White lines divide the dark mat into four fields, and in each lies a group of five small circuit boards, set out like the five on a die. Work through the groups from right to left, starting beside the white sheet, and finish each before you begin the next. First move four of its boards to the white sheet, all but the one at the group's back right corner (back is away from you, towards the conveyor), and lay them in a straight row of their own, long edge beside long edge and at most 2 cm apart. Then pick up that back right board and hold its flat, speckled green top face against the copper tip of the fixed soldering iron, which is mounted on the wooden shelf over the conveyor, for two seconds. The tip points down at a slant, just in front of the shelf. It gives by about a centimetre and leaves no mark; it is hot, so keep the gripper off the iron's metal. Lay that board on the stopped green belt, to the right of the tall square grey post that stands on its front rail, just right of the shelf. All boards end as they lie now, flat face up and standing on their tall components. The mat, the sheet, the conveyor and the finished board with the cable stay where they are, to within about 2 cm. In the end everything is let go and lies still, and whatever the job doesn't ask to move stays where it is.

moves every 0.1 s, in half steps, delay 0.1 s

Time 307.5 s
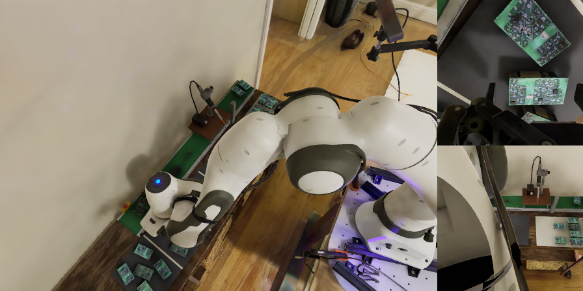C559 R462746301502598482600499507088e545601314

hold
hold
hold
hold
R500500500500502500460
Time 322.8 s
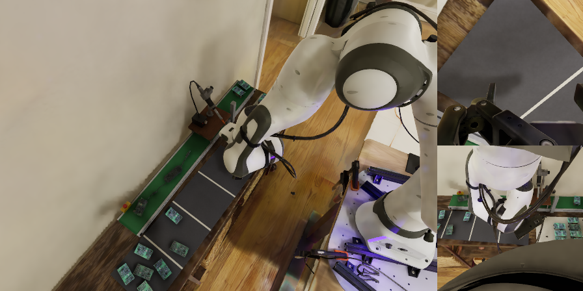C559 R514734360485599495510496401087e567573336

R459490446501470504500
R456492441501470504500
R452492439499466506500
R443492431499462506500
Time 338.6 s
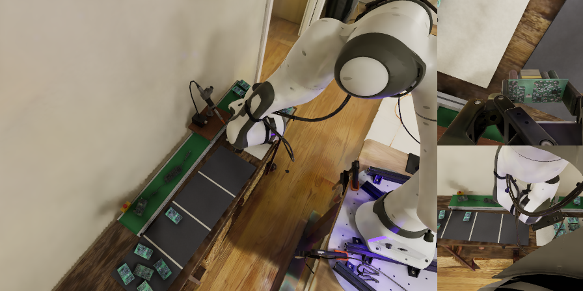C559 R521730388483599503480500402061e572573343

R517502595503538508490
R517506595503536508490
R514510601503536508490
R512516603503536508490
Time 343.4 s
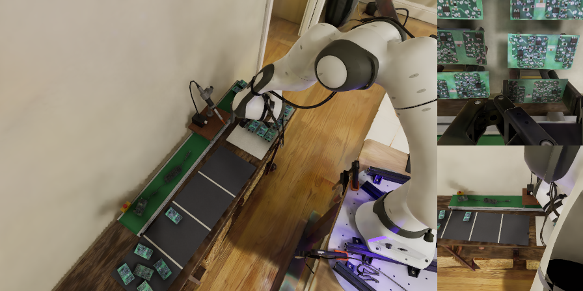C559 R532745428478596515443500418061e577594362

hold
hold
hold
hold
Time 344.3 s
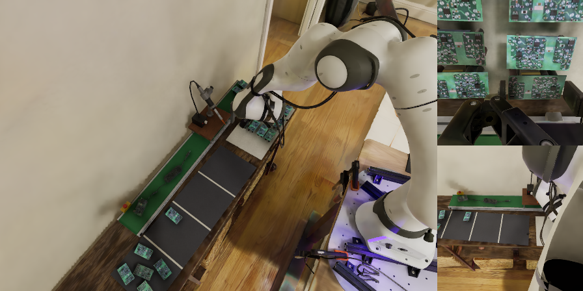C559 R532745427479597515444500417071e577594362

hold
hold
hold
hold
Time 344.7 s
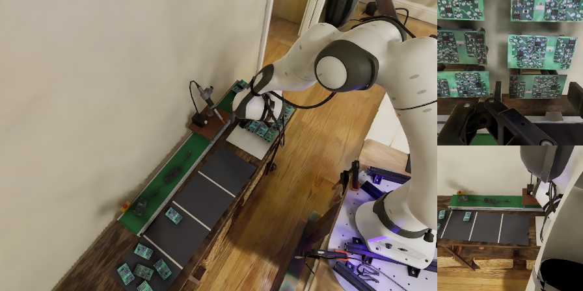C559 R532745427479597515444500417076e577594361

hold
hold
hold
R500482498
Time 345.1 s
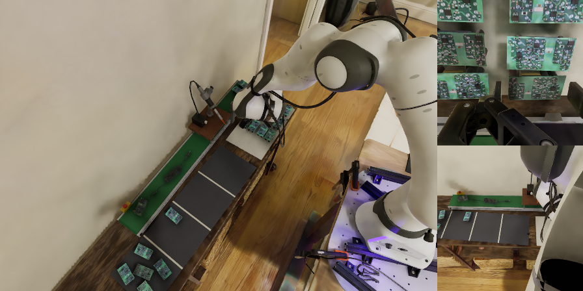C559 R532745427479597514444500417076e577593361

R503462494
R498438473
R495420451
R489432420498500498500
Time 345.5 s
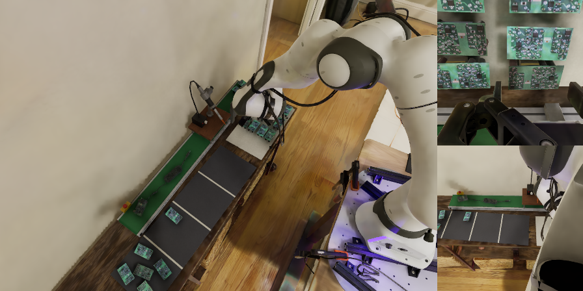C559 R531741428478596515443499418076e577590360

R484448397499502496500
R484468385497502493500
R492484412
R491492420503502494500
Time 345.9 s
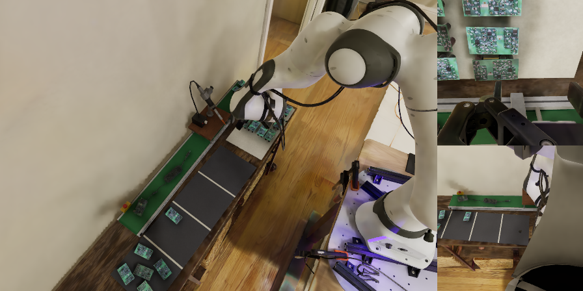C559 R527733415478597512443497418076e575582354

R488496426503502494500
R483498421503502494500
R485496435503502494500
R479492434505500495483
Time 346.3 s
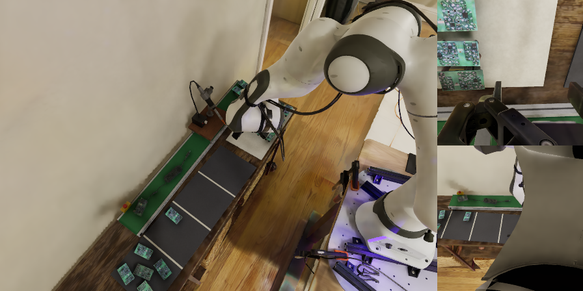C559 R523733403480597510442497419076e571579348

R473490432505502495483
R468490425505502497484
R476490438
R472492438505500497500
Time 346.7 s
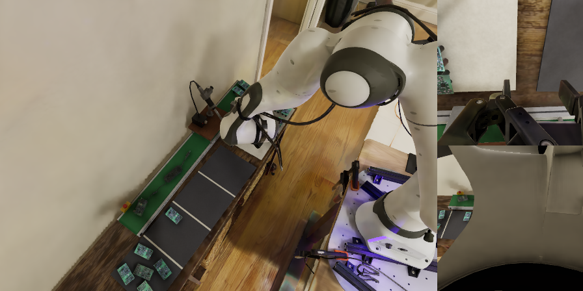C559 R517733392482598510441497419058e566578341

R472492438503500494500
R465492430503502494500
R472492440
R467494435
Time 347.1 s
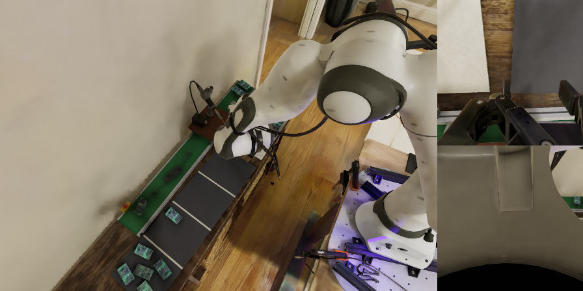C559 R511733383483598510441498420058e562578333

R465494432501500496500
R462494428
R470494443501500496500
R462494442501500496500
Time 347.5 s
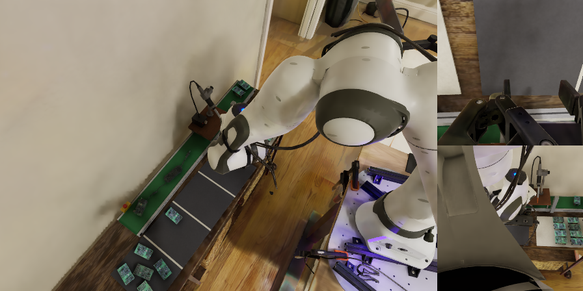C559 R504732372485598510440499420058e557578324

R458496441
R448498436499500496500
R455498449
R449500448
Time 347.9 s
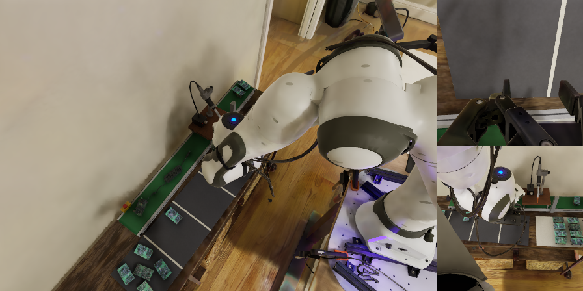C559 R497731361487599508438498421058e555577314

R446504450503498496500
R441508443
R451510459503498494500
R448516456505496495500
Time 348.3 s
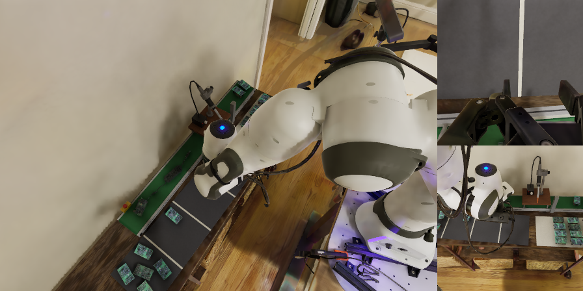C559 R491730352487599506437497422058e554577306

R444520456505496495500
R436520451505498495500
R447522462505496495500
R443522460507496495500
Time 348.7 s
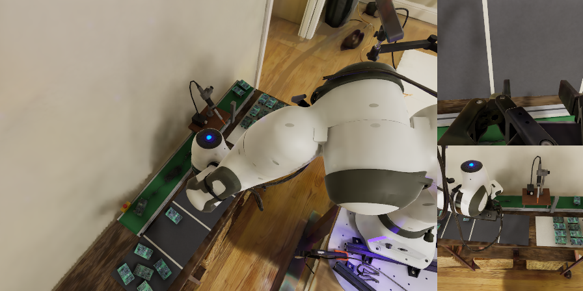C559 R484729342489599505437497423058e552579299

R441522457507496495500
R434520450505498495500
R443520462507496497500
R441522461507496497500
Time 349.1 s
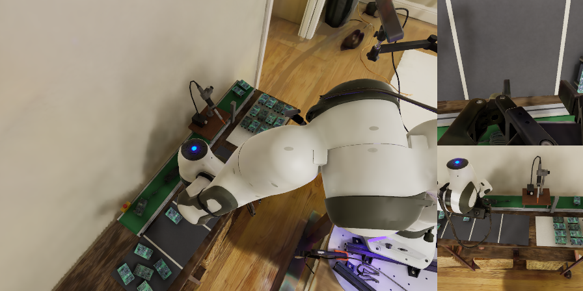C559 R476729333491599504436497423058e551582293

R439524459507496495500
R437526457505496495500
R444526466507496497500
R449530473508496497500
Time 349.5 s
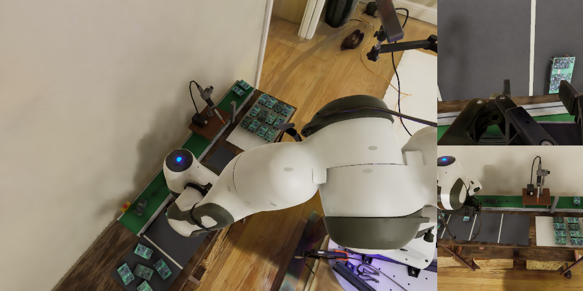C559 R468729324492600502436497424058e550585289

R458532480508496497500
R462532484508496497500
R465532487508496497500
R471530492508494497500
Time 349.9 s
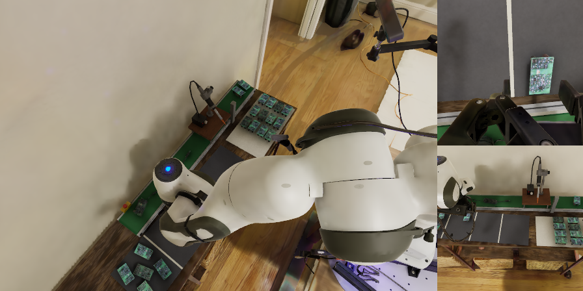C559 R463730319493600502435497424058e549589286

R478528499508494499500
R481528503508494499500
R483532504508496499500
R483534504508496499500
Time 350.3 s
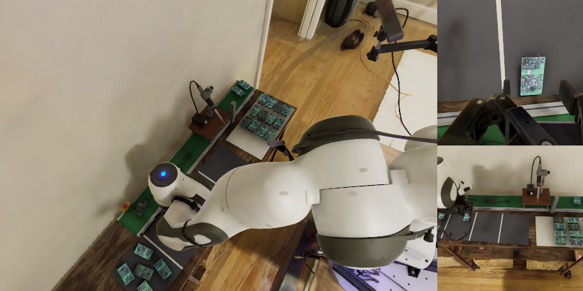C559 R461732317493600502435497424058e548591285

R484536502506496499500
R484536500506496499500
R488532502506496499500
R490528503506496499500
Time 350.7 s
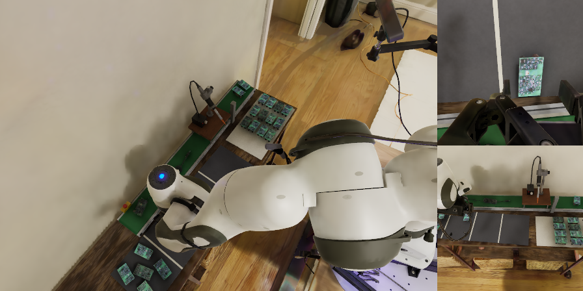C559 R459733316493600503435497424058e547593285

R492524503506494499500
R492522503506494499500
R492522503506494499500
R492522503506496499500
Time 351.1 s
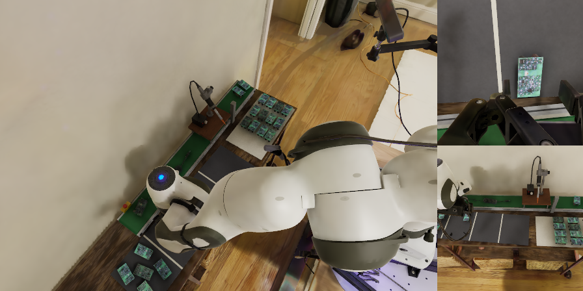C559 R459734316493600503436498423058e547594285

R493520503506496499500
R495516503
R495508505
R497500506
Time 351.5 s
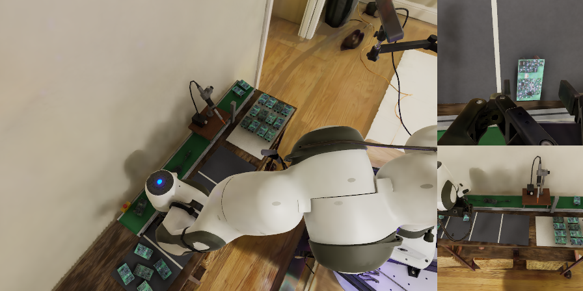C559 R459737316494600505437500422058e546596284

R497494506
R499492504
R502494500
R502496498
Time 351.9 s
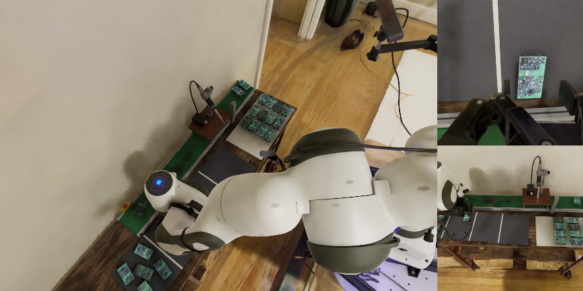C559 R458737317494600506437500422058e546597284

R502496498
R504496499
R504496501
R504496501
R504498501
R504498499
R504498499
R504498499
R504498499
R504498499
R504498499
R504498499
R502498498
hold
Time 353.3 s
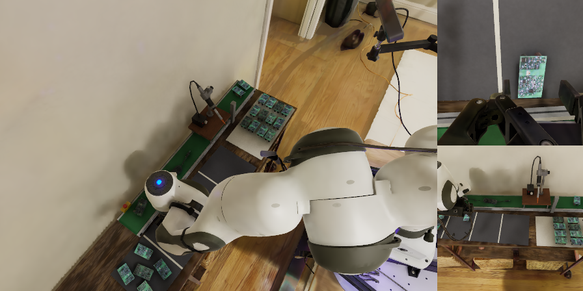C559 R458737317493600506437500422058e546597284

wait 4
R496514499
R490526501
R490526503
R489536505
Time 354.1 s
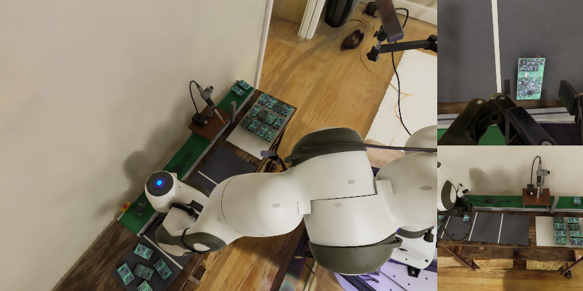C559 R459737316494600506437500422058e546597284

R487540508
R485542508
R482544510
R480542509
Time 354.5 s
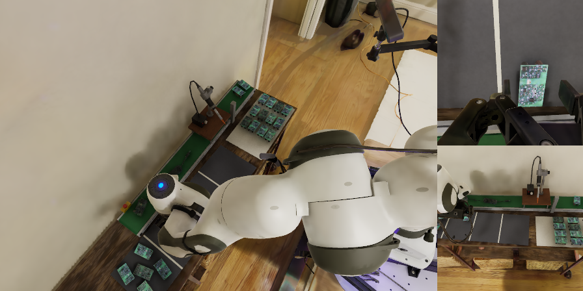C559 R460740316494600506437501422058e546598284

R479538509
R481534507
R485530506
R483526506
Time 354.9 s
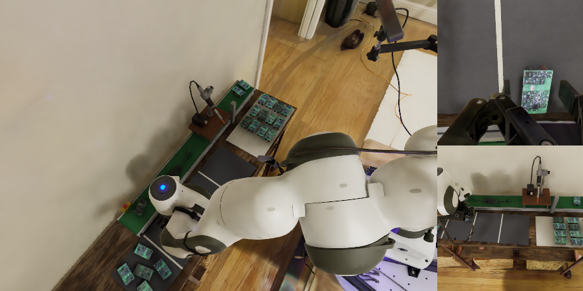C559 R461742316494600506437502422058e545600284

R483522506
R481520505
R481518505
R481518505
R481518505
R483518506
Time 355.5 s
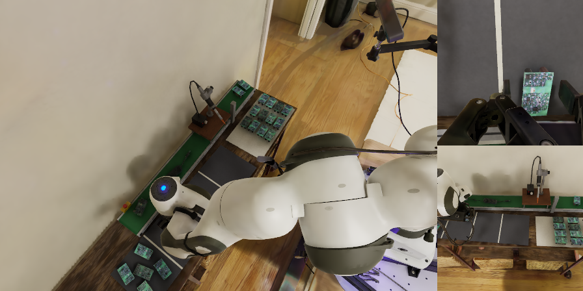C559 R460743316494600506437501422058e545601284

R485516504
R488510502
R492504499
R497498495
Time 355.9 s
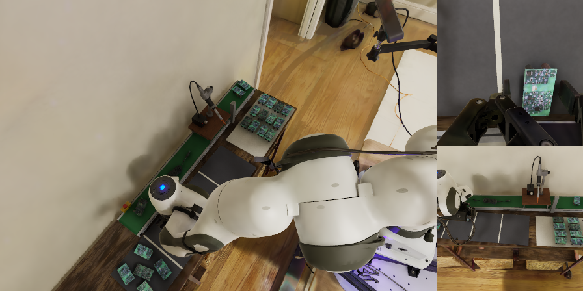C559 R458746317493600506437501422058e544603285

R501496496
R503494496
R504494499
R506496499
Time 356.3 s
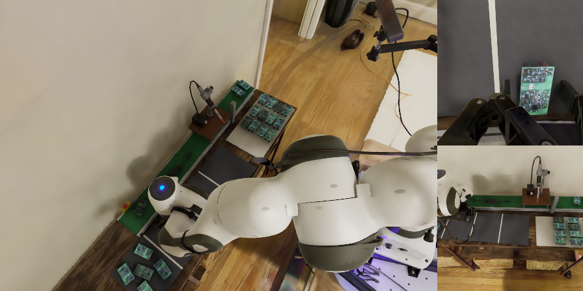C559 R458746317493600506437500422058e544604285

R506496499
R506496499
R506496499
R506496499
R506496499
R506496499
R506496499
R506496499
R506496499
R506496499
R506496499
R504496501
hold
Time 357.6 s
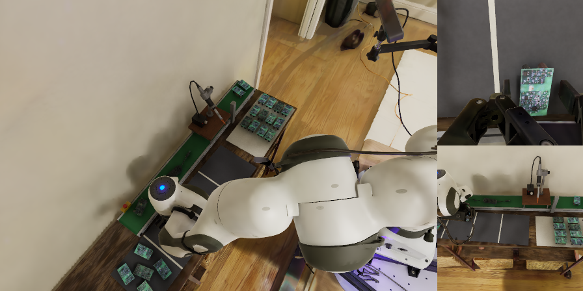C559 R458745317493600506437500423058e544604285

hold
hold
hold
hold
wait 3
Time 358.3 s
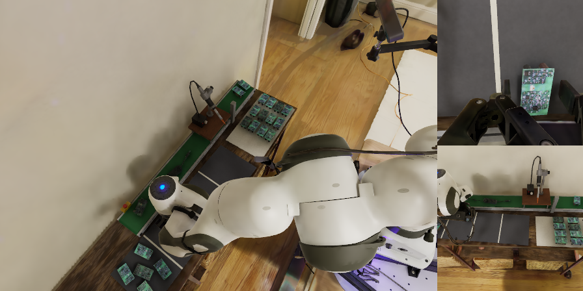C559 R459745317494600506437500422058e544603285

R498502500500502500460
R498502500500502500460
R498502500500502500460
R498502500500500500460
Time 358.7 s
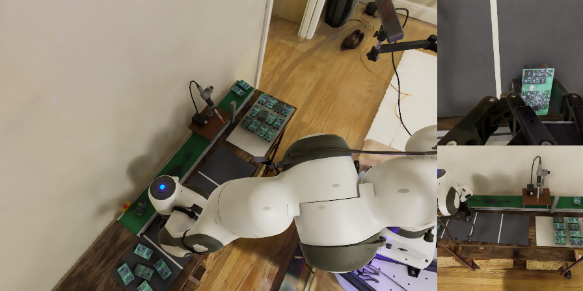C559 R459745317494600505437500422035e544603285

R498502500500500500469
R498502500500500500469
R498502500500500500469
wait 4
R502480500
R508458499
R511430508
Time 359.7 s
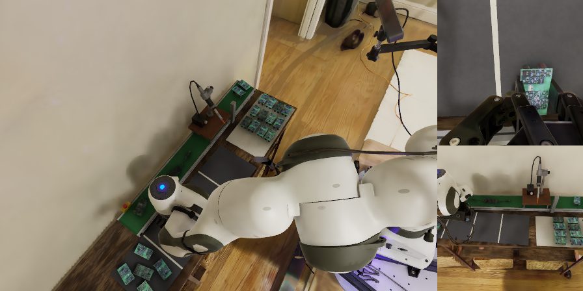C559 R458744317493600506437500422031e545601285

R516408512
R538412534
R555424552
R568444564
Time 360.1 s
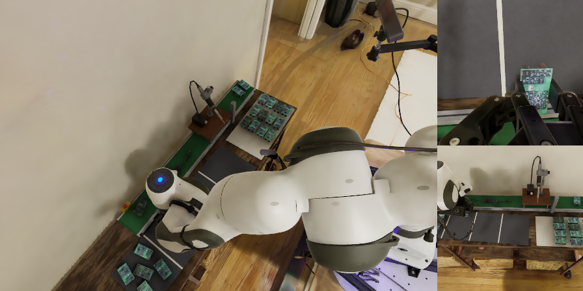C559 R459735320493600506436500423031e546596285

R572462573
R570472575
R568476578
R547480553
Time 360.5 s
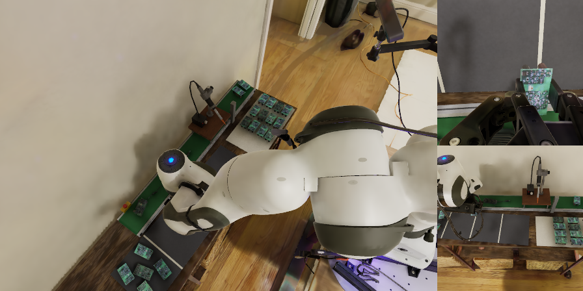C559 R469731333496600507436502423031e548588289

R546480549
R546480547497498506490
R553480556497496506490
R542482542497496506490
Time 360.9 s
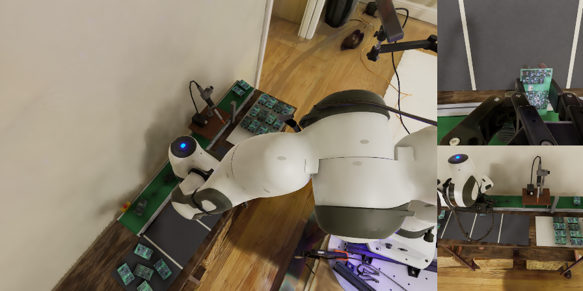C559 R476730341496600507436503423031e549585293

R544480547495498505490
R545478551495498505490
R550478558497498506490
R538478544497498506490
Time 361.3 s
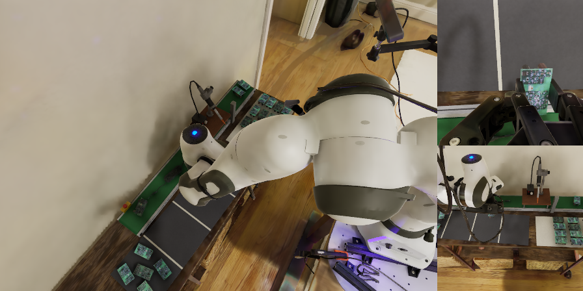C559 R483729350496600506437503423031e550583299

R540478546497498506490
R542478548497496508490
R548478557499496508490
R538480544499496506490
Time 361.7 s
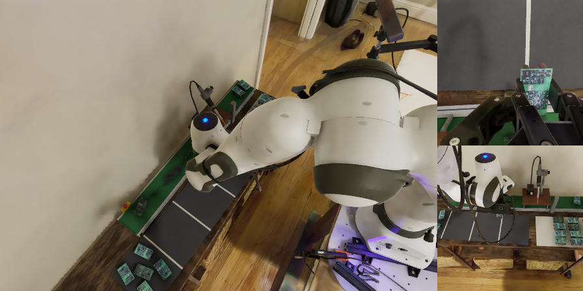C559 R491729361496600506437502422031e552580305

R542478546499498506490
R541478550499498506490
R546478559499496506490
R536478544499496506490
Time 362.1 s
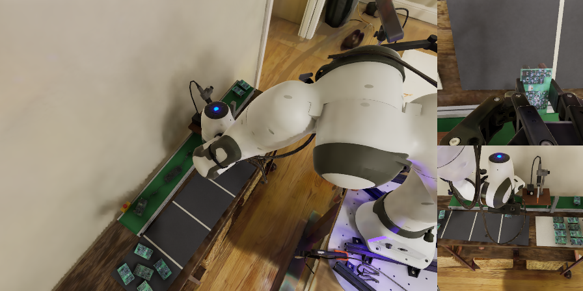C559 R498728370496600506437502422031e554578310

R538478548499498508490
R539478552499498508490
R546476559499498508490
R536478545499498506490
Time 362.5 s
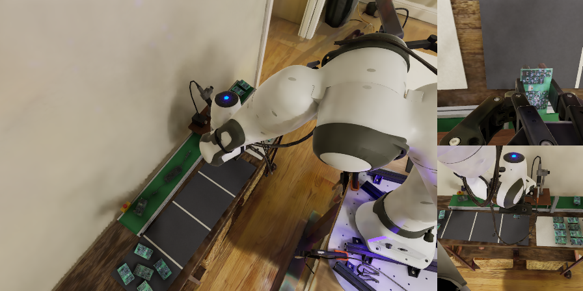C559 R504727377496600506437502422031e555577315

R535478549499498506490
R535478551499496506490
R537478554499496506490
R527480538499496506490
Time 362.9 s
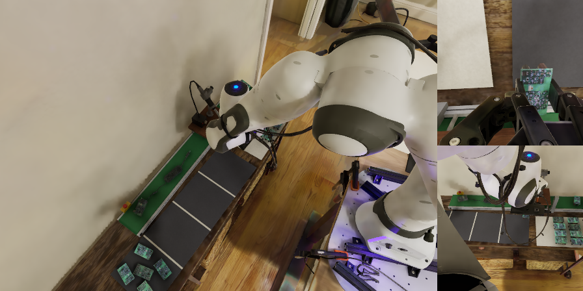C559 R511726387496600506437502422031e557576321

R519480535499498506490
R512480530499498506490
R508482529499498506490
R503482525497496506490
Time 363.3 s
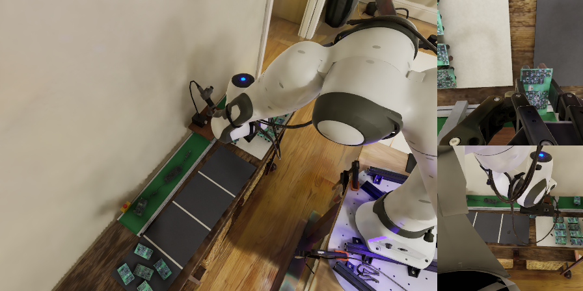C559 R516726393496600506437502422031e559576325

R497482524497496506490
R489484523497496506490
R482484524499498506490
R481486522499498506490
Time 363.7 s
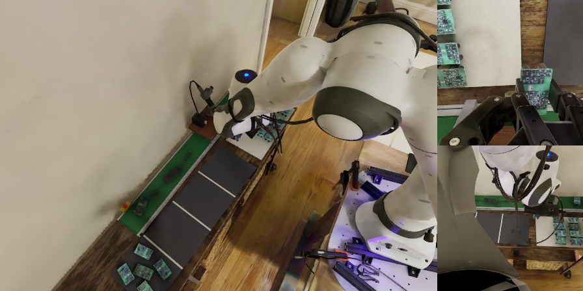C559 R518725397495600506437502422031e560576327

R477488521
R475490519
R473492518
R477494517
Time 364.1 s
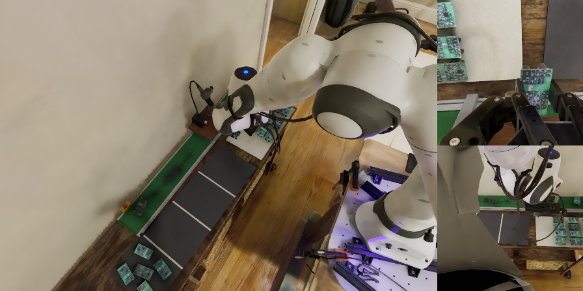C559 R516724398494600506437501422031e560576327

R484498514
R488500514
R490500513
R490500513
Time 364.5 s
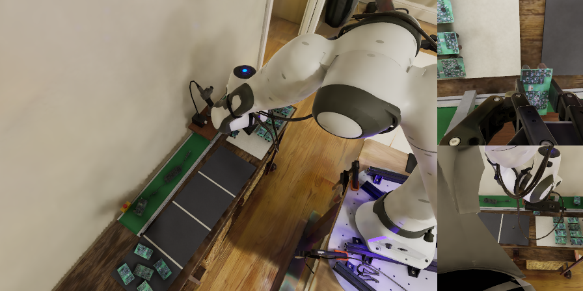C559 R515723399494600505437500422031e560576328

R490500513
R490502511
R495502509
R497504506
hold
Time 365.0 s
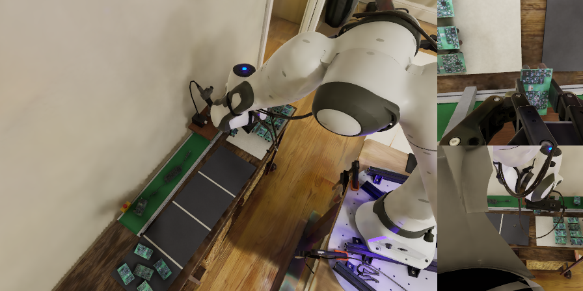C559 R514723400493600505437500422031e560576329

hold
hold
hold
hold
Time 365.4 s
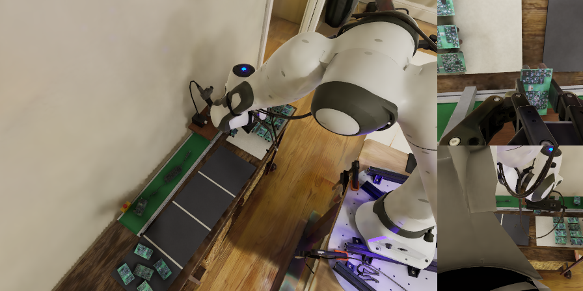C559 R514724400493600505438500422031e560577329

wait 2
R498490502
R495484503
R493480505
R493476505
R495474503
R498474502
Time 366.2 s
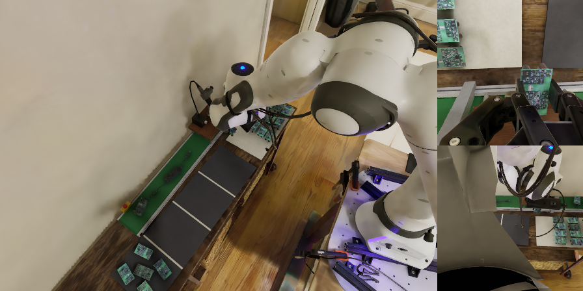C559 R512722401493600505439500421031e560577329

R500478498
R501480494
R503482492
R503484492
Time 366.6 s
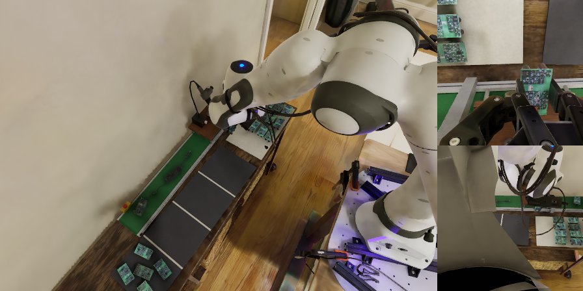C559 R512721402493600505439500421031e561576329

R503484492
R503484492
R503484492
R503488492
R505494493
R507496493
